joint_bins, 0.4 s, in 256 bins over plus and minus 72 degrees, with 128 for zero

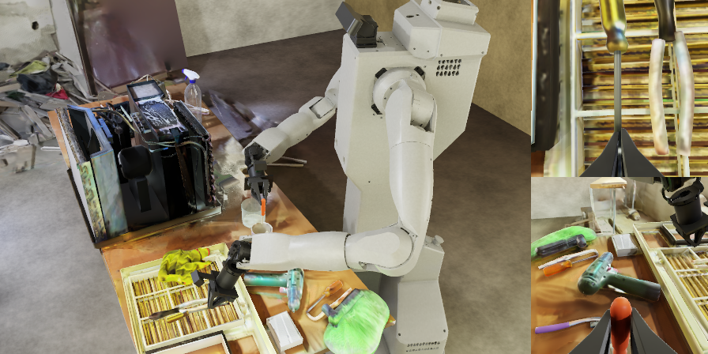R joints -15 -36 46 105 -23 -8 50, 411 73 197, -9 96 -26, 100 10 1, 15. L joints 23 58 -46 -92 96 32 -43, 598 414 75, 48 12 -87, 22 -98 -1, 3. Camera 545 1588 1340, -8 -82 -56, -100 9 0

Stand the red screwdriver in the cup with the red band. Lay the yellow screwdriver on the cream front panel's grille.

129 129 130 118 130 138 129 0 128 127 127 131 126 127 131 0
